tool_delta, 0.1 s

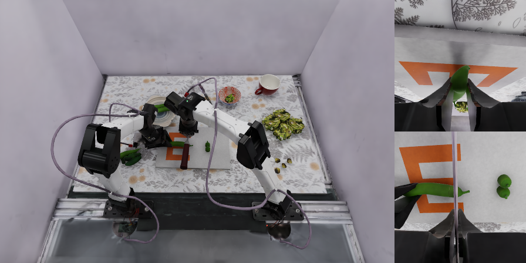R -51 816 494, -2 95 33, 99 5 -9, 2. L -148 898 491, 27 96 2, -10 1 100, 16. Camera 934, -1 85 53, 100 2 0

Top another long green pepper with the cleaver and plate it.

R493497508494499502498 L500502509501498499484
